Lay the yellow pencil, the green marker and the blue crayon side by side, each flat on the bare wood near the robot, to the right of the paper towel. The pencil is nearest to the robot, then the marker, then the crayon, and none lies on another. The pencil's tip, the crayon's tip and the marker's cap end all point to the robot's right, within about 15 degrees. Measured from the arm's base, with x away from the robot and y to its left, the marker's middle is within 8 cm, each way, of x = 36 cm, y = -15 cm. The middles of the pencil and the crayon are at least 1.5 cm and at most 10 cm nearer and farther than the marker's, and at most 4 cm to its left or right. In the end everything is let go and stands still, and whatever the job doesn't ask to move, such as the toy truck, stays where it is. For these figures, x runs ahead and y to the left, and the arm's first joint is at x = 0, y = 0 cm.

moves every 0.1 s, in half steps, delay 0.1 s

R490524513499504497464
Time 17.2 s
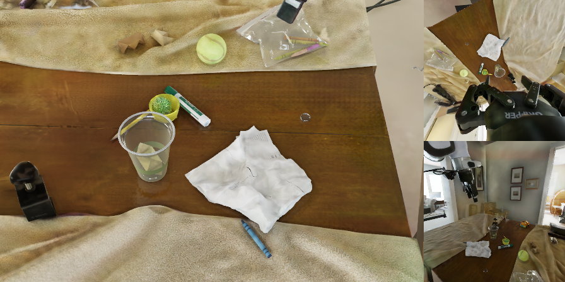C551 R522604387468595497461484409087e657537350

R479548523500508496464
R464584541501512491467
R451610559501518487477
R442632573501522482486
R436644580502524480495
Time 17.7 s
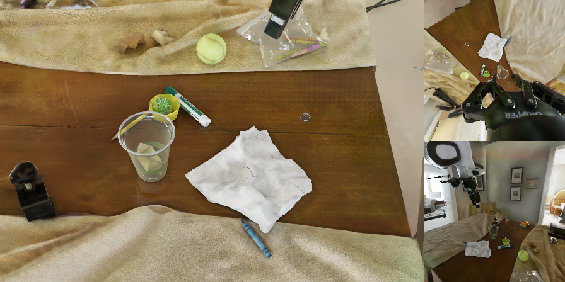C551 R519615391471596498457485411054e648534353

R430648582501524479500
R425646583501524479500
R420642583501524479500
R416642585500524481500
R416644582500524481500
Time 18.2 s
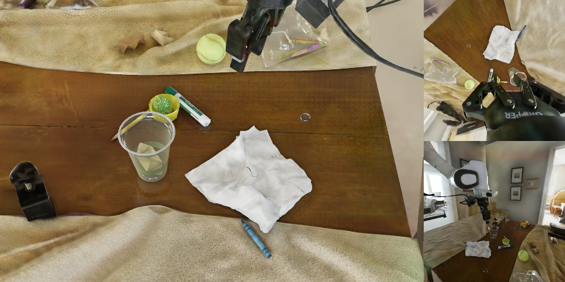C551 R509642404483598500443490418051e622531362

R417648583500522481500
R419650580500522481500
R422652579499522483500
R432642571499522483500
R439632564499520486500
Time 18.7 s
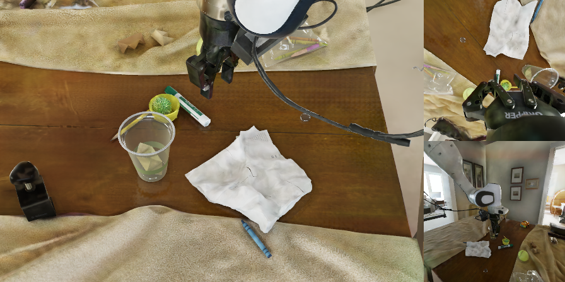C551 R500666415493600500434495425051e595537373

R449606554500514488500
R458584543501510494500
R469548533502508497500
R477522523503506499500
R484502519
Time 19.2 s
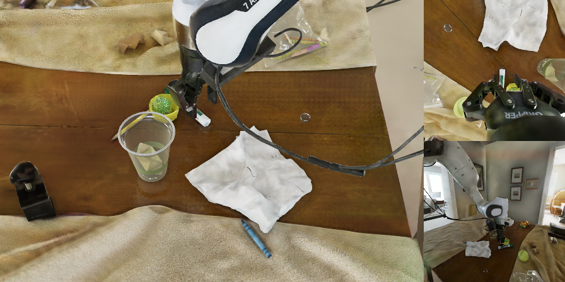C551 R493687422500600499428499431051e577550381

R488494516
R492494514
R495496513
R497498510
R498500508
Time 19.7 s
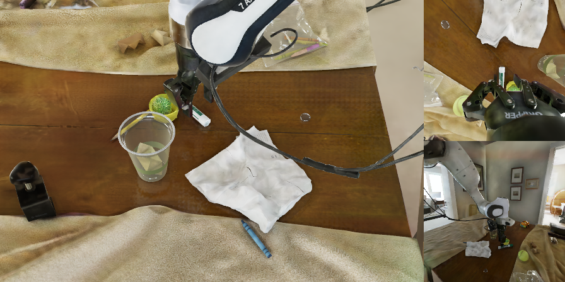C551 R491687423500600499427499432051e576551382

hold
hold
hold
hold
hold
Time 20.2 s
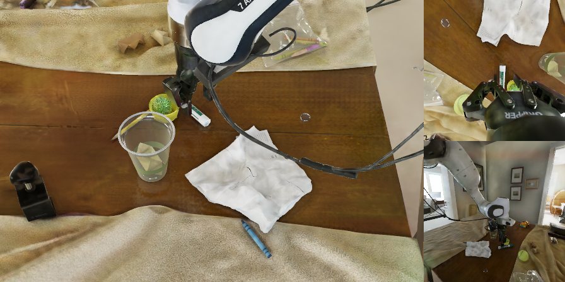C551 R491687424500600500426500432051e576551382

hold
hold
hold
R504498498
R504498498
hold
R504498498
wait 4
R500514500500496500490
R500526500500494500490
R500534500500494500493
R497540501500494500500
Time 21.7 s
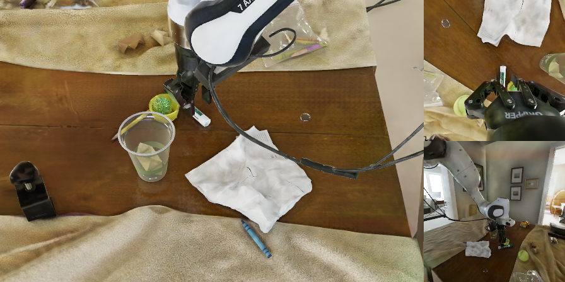C551 R491688424500600500427500432041e576551382

R495538501501494503500
R488534504501494503500
R485532505501494505500
R484524507501494505500
R484524507501494505500
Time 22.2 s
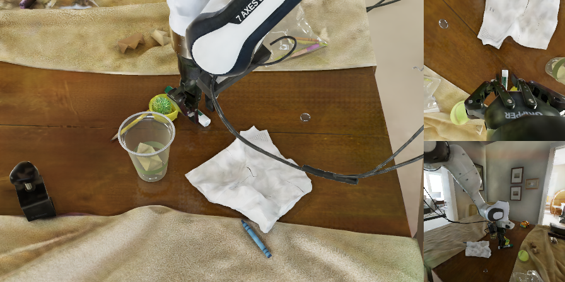C551 R493693423503600499427502432041e574553383

R484526507501494505500
R483526506501494505500
R483522506501494505500
R483518506501494505500
R483512506501494505500
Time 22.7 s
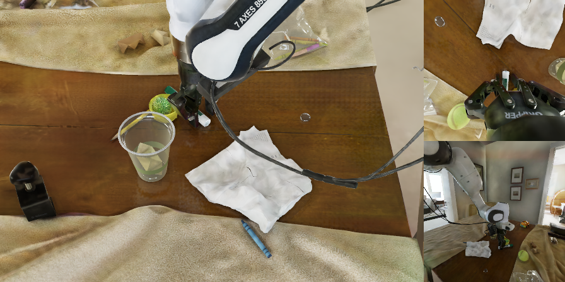C551 R493696423503600499427502431041e572555384

R484510507500494507500
R485510505500496507500
R488510504501496505500
R492508502
R496504500
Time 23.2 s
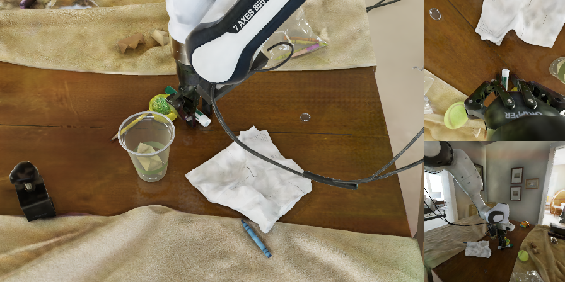C551 R491697424501600500429501430041e571556384

hold
hold
hold
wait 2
R501498498498502499460
R501498498498502499460
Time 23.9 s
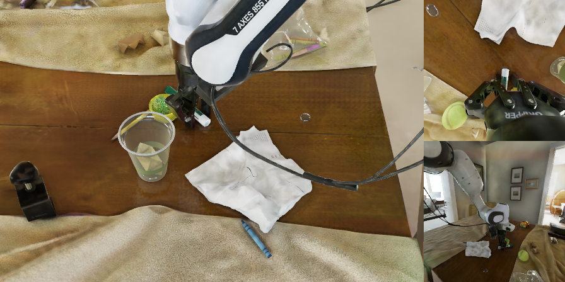C551 R491698424500600500429501429041e571556385

R501498498498502499462
R503500499498500499471
R504500498498500499480
R504500498498500499481
R504500498498500499481
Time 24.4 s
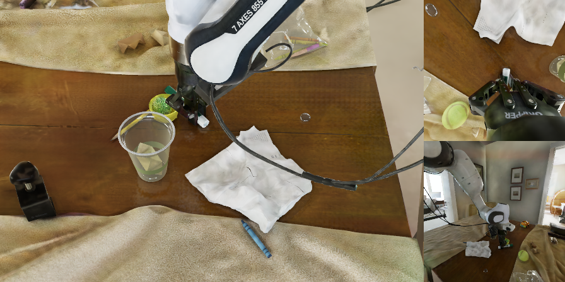C551 R490697424500600500429500430019e571556385

R504500498
R504500498
R504500498
R504500498
R504500498
R504500498
R504484498
R504470498
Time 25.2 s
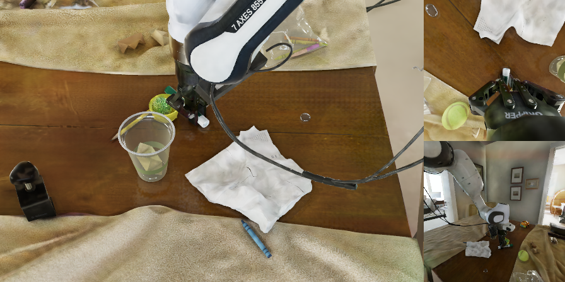C551 R491697424500600500429500430019e572556385

R517446510
R526424523
R555416545
R582416561
R598432566
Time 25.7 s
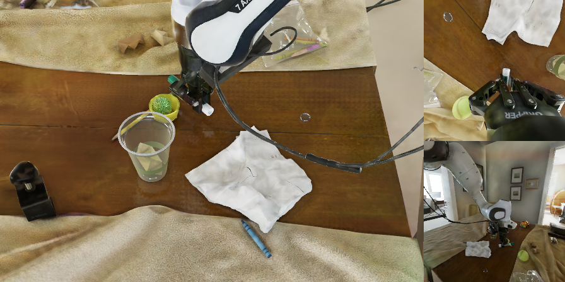C551 R494690428501600499429500429019e576552385

R604444564
R575462538
R545474515
R520484498
R507488492
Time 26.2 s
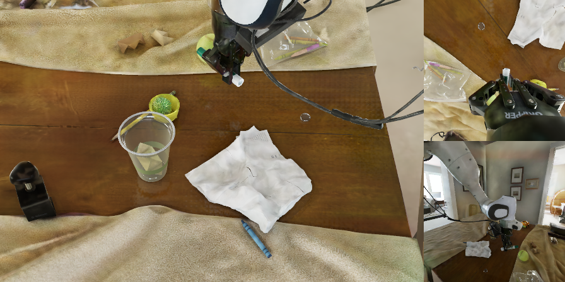C551 R507683438501600498429500430019e584546386

R504488493
R503488495
R502488497
R502490501
R501494503
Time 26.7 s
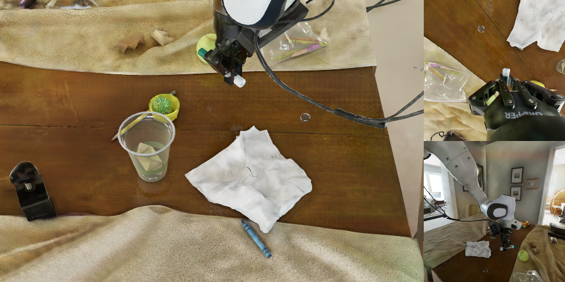C551 R508682437501600498429500429019e585545385

R500500504
R498502503
R498504503
R496504502
R496504502
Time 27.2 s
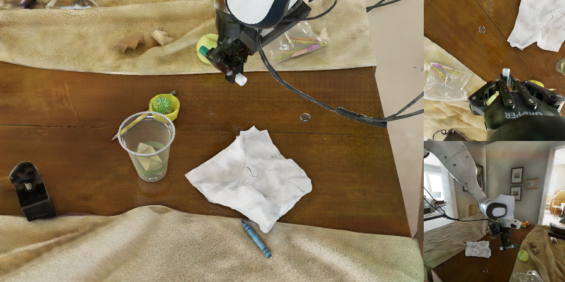C551 R508681437500600499429500429019e586545384

R496502502
R497504501
R497504501
R497504501
R497504501
R497504501
R497504501
R497504501
R499502502
R498502503
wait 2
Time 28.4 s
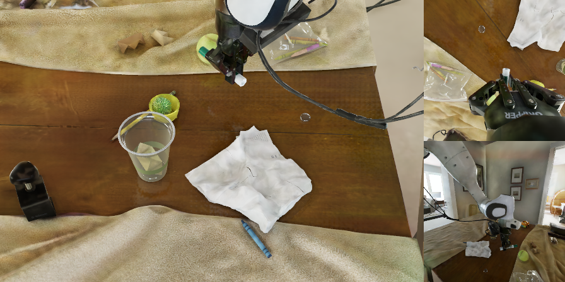C551 R508682437500600499429500430019e586544384

hold
R525500497
R556500489
R594500479
R625496470
R640486465502520501490
R642480461502540501490
R634478459501564503490
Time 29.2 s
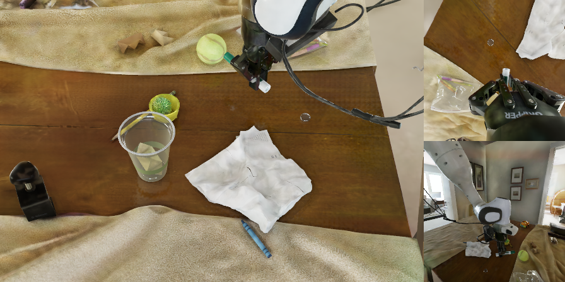C551 R523685435501600499424501435018e591541383

R626478457501580503490
R619484457501588503490
R615490457502590501490
R611500459502592501490
R608508460502592501490
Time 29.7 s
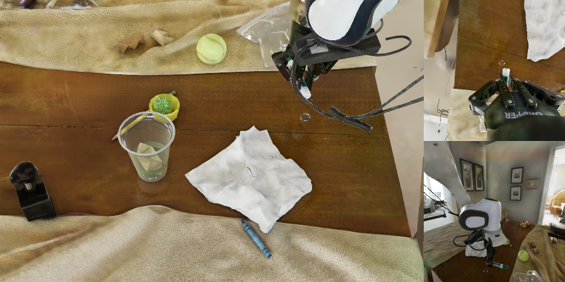C551 R541685432501600499403501476018e602536378

R597526463502580501490
R587540464502568501490
R564550471502542501490
R544556477502522501490
R525550485500510500490
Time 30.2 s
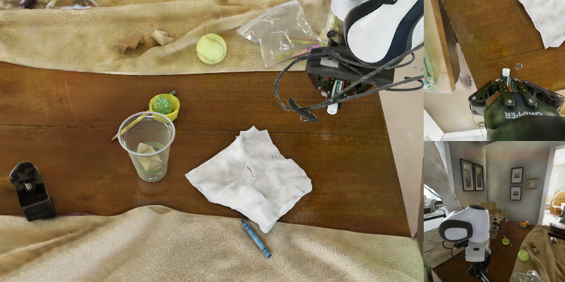C551 R558691427500600500404500527018e605535378

R515544490
R509530493
R506518494
R504508498
R504502498
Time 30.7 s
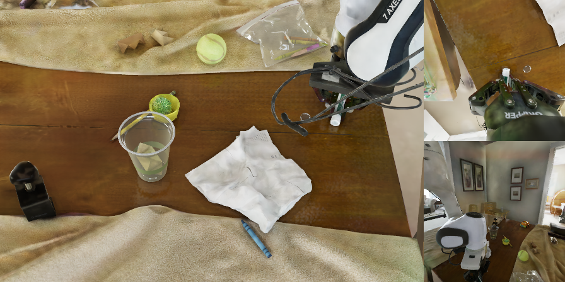C551 R560697426500600500405500531018e600537380

R504502498
R504502498
R504502498
R504502498
R504502498
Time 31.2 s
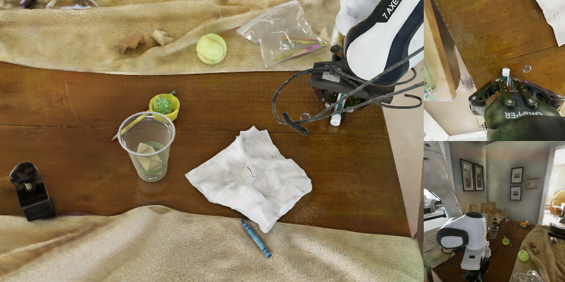C551 R560697426500600500405500531018e601537381

R504500498500498500519
R504498498500498500519
R504482498500498500519
R504464498500498500512
R498434496500482500500
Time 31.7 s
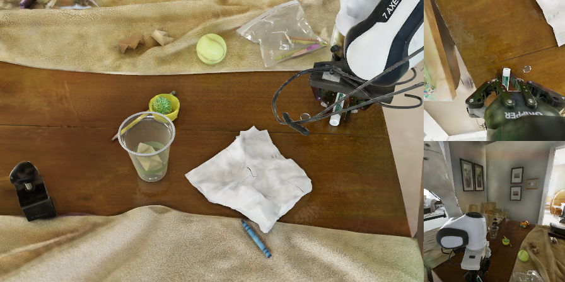C551 R560697426500600500405500531036e602537380

R492404493498468499500
R472388488497444498500
R455382485498426499500
R435402484498414499500
R420424482498408499500
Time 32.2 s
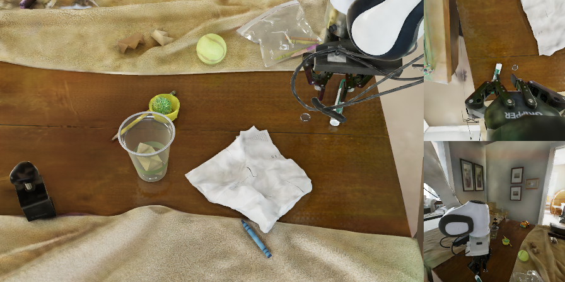C551 R553684427499600501400499504038e610533375

R408454482498404496500
R403476484499404495500
R396490487497404493500
R392502489498406492500
R390508493498406492500
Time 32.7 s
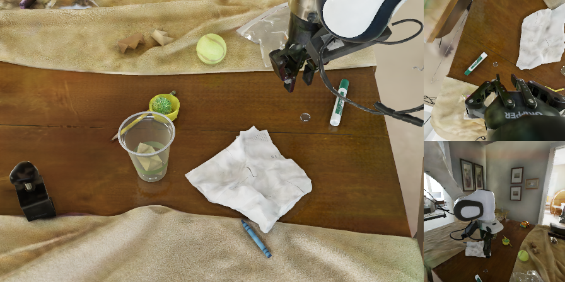C551 R537675425497600502412498453038e610533372

R389510494498406492500
R388508496498404492500
R387506498498404492500
R385504497497406493500
R385504497497406493500
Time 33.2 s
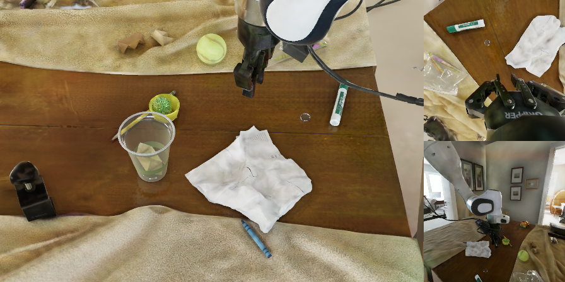C551 R514675424498600502459501409038e596538376

R385504497497406493500
R386504499499406495500
R386504504499406495500
R386504507500404493500
R388504508501404494500
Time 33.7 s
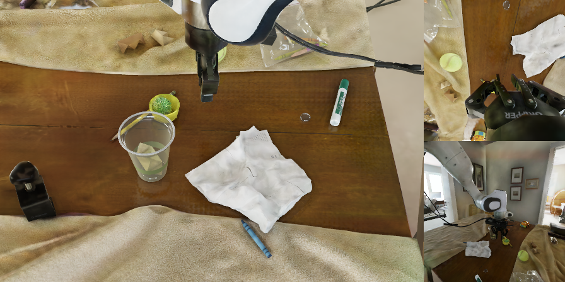C551 R493676421497600500517500401038e584545379

R387504509502404492500
R384510510504406493500
R383518512503410495500
R388538512503436495500
R394558513501462494500
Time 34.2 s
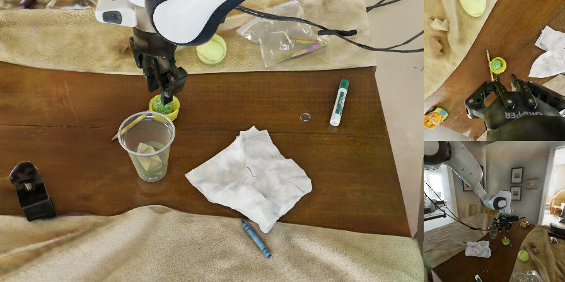C551 R474676420497600499564501423038e574553384

R422566514501482494500
R443568513504490493500
R468546511504492493500
R480520509506494494500
R490500508505494496500
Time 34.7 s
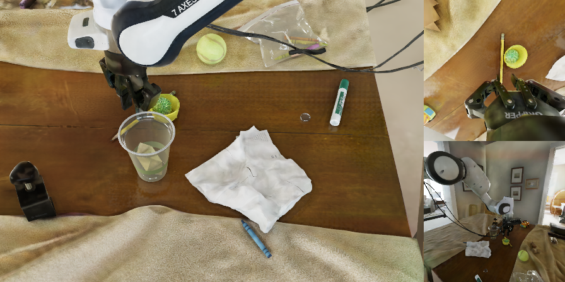C551 R461689420498600498574500433038e563568388

R495488509505496496500
R500486507506496494500
R501488505506496494500
R502492504503496495500
R503496502
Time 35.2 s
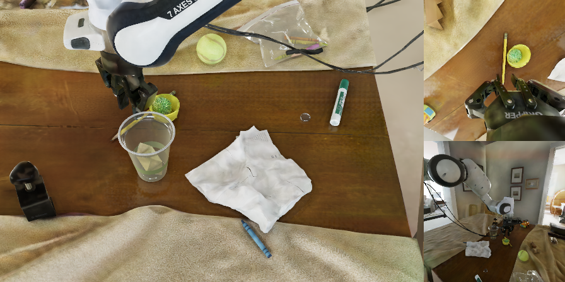C551 R459688421499600499575500434038e562569389

R503500502
R502502504
R501502503
hold
hold
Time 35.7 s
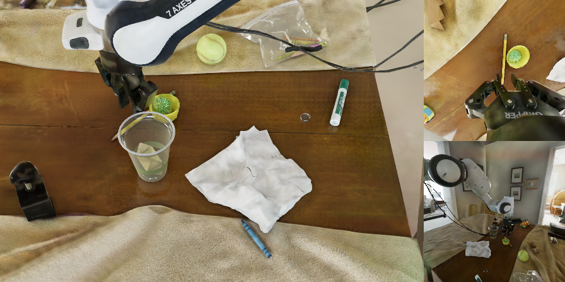C551 R460688422500600500576500435038e562570388

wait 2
R501518503500502500490
R504532505500502500490
R502532504500502500492
R500534504
R493532503
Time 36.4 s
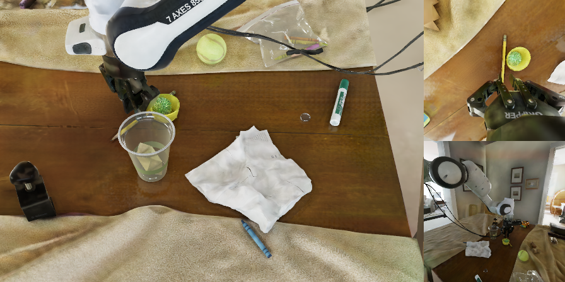C551 R461691422502600499576498435028e561571389

R491526504
R488524504503502507500
R488522504503502507500
R489518503503502507500
R489516503501502505500
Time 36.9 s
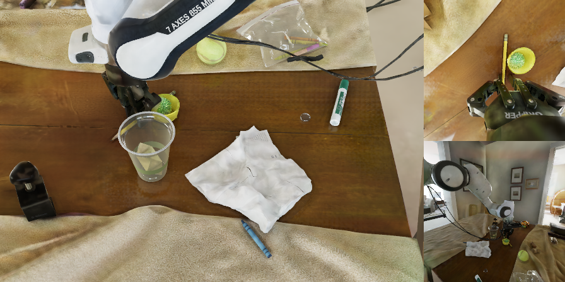C551 R461696422503600499576498435027e560573389

R489514503501502505500
R491514504501502505500
R491514504501502505500
R491516504501502505500
R491518504501502505500
R491518504501502505500
R491518504501502505500
R491518504501502505500
R491518504501502505500
R492518502501502505500
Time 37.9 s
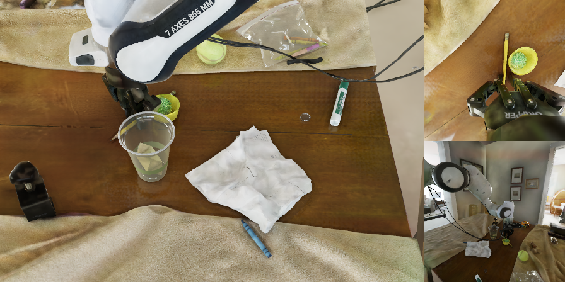C551 R461697422502600499576498435027e559574389

R495518501
R495518501
R500500500500500500500
hold
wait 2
R500498500500500500472
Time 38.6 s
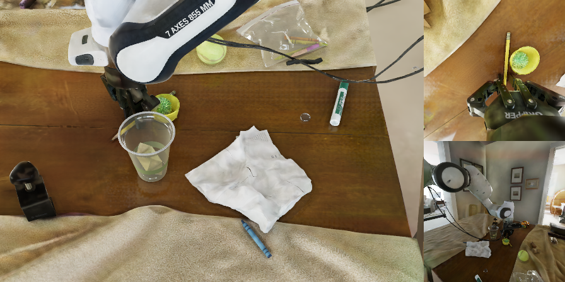C551 R460697422501600500576499435027e559574389

R500496500500500500472
R501496498500500500476
R502496497500500500485
R496484502500500500493
R489470510500500500493
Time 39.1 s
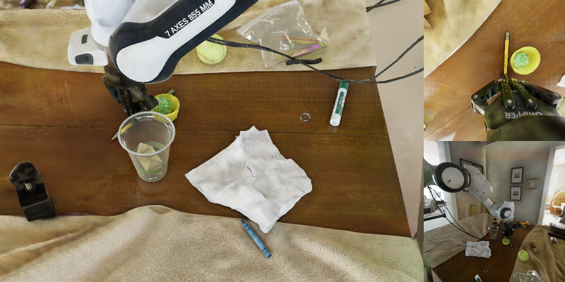C551 R460697423501600500576499435007e559574389

R488438512500500500493
R491410511
R533396511499516497493
R578390510498532499493
R619406508497546498493
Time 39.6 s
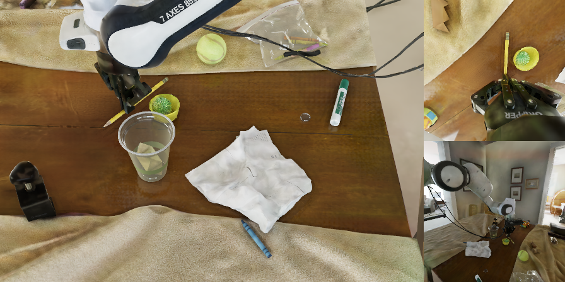C551 R457691425500600501575501434007e559574389

R648424502497552498493
R623446492496540500493
R587464482496526502493
R552474475496514502493
R532480475496510502493
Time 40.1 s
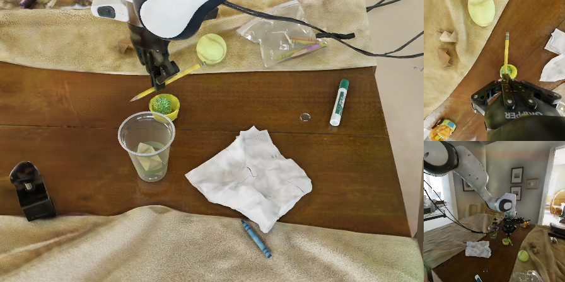C551 R472681430502600502558501419007e569560387

R522482478496508502493
R517480480495506504493
R517482482
R515486486
R512494491
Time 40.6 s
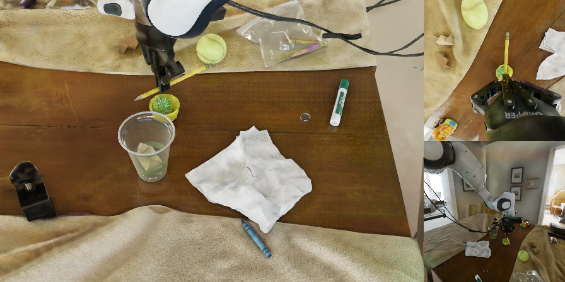C551 R475679428500600500555500417007e572556386

R506500494
R501506498
R496506502
R495506504
R494504506
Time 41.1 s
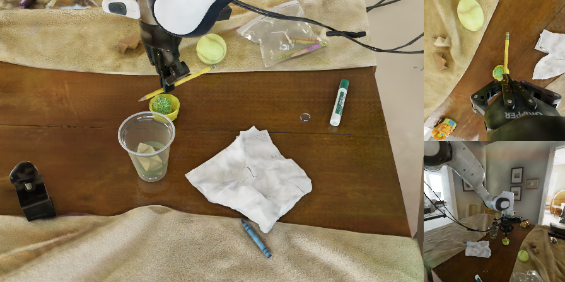C551 R477678426500600500555499417007e573555386

R493504503
R493504503
R493504503
R493504503
R493504503
R493504503
R493502503
R496502502
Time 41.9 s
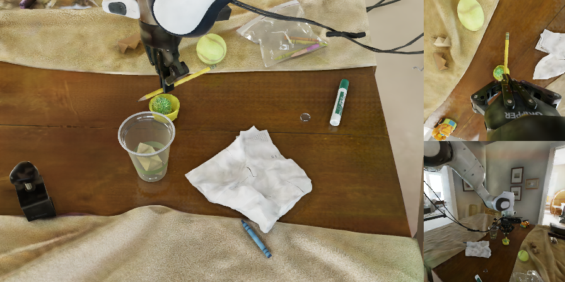C551 R477678427500600499555499416007e573555386

hold
hold
hold
hold
R531498502501520498493
R560500505501540498493
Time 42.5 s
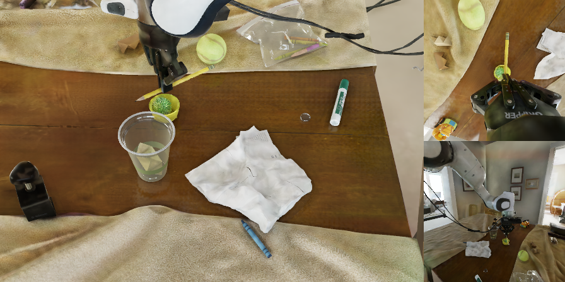C551 R476679427500600499554500416007e573555386

R596500506501566498493
R625496505502580501493
R643490502502590501493
R654484496502594501493
R658482492502596501493
